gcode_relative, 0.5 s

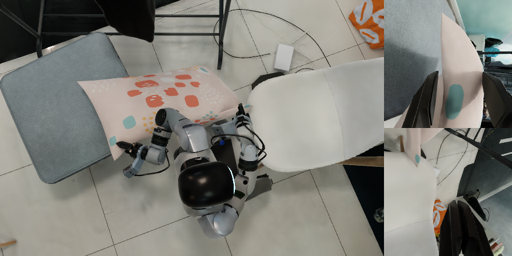R 189 217 727, 16 56 -82, -19 83 53, 0. L -286 202 606, -82 47 -32, -18 32 93, 47. Camera -34 14 1878, 3 16 -99, 98 -21 0

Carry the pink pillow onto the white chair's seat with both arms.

T1 G91 G1 X0.0 Y0.0 Z0.0 A0.0 B0.0 C0.0 S0.3
T2 G91 G1 X0.5 Y0.0 Z0.8 A-1.6 B-1.8 C0.5 S36.0
